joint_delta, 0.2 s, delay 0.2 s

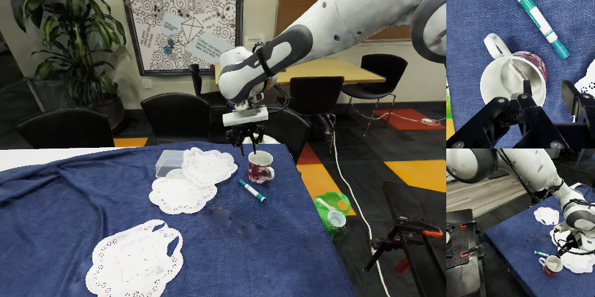R joints -16 60 -12 -68 9 113 44, 634 -288 130, -22 6 -97, 93 30 -19, 39. Camera 502 352 579, 28 -78 -56, -94 -33 -2

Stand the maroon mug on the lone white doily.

R547442485379430619419501
